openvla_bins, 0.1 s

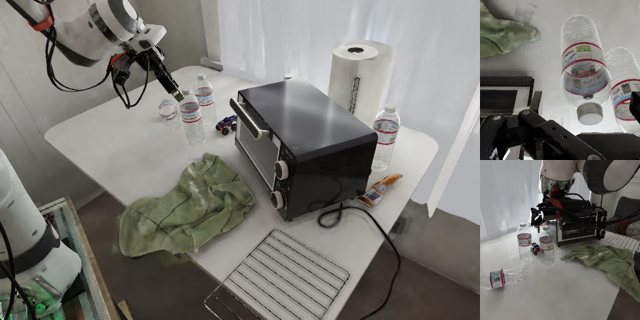R -184 -198 944, 46 62 64, -33 -55 77, 87. Camera 608, -7 -78 -62

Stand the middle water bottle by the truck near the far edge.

131 131 132 128 129 127 255
